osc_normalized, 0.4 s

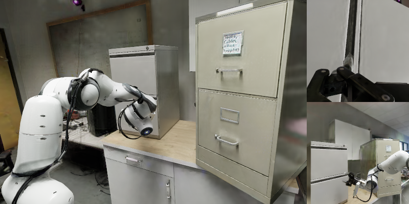R 736 197 341, 64 69 34, -44 -3 90, 88. Camera -171 -562 602, 80 54 -24, 55 -83 -6

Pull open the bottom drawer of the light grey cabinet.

[0.061, 0.001, 0.029, -0.003, 0.004, 0.000, -0.99]
